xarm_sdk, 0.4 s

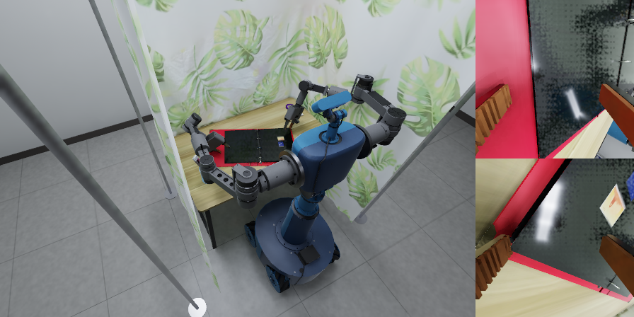R 464 -171 50, -16 42 -89, -25 86 45, 68. L 482 289 41, -14 -65 -75, -31 -69 65, 67. Camera -444 649 1166, 57 -28 -78, -44 -90 0
right.set_servo_cartesian([463.7, -171.0, 50.3, 153.3, -1.9, -162.5])
right.set_gripper_position(850)
left.set_servo_cartesian([481.7, 289.3, 40.9, 138.8, -5.8, -19.1])
left.set_gripper_position(839)

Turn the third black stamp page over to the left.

right.set_servo_cartesian([469.2, -168.5, 73.0, 150.4, -4.6, -168.9])
left.set_gripper_position(850)
